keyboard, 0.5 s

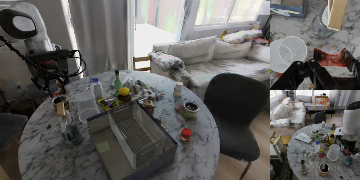R -336 369 495, 19 95 -26, -79 -1 -61, 51. Camera 583, 1 57 82, 100 -1 0

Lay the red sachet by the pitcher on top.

> d17 r9 s36 k1 e7 j1 x15
